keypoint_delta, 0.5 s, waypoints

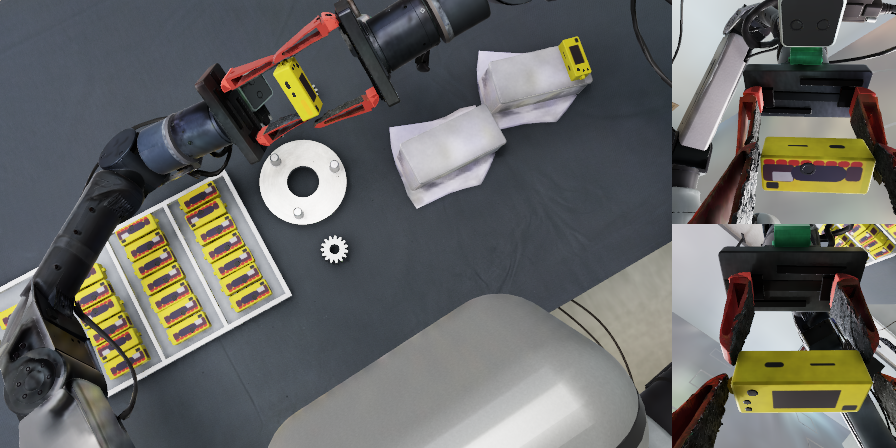R -30 577 243, -86 28 -42, 50 61 -62, 73. L -49 598 250, 86 -46 21, -48 -60 64, 60. Camera 919, 0 98 18, 100 0 0

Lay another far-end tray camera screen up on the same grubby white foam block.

R501500501512515484485483517 L499500501488483517514516482
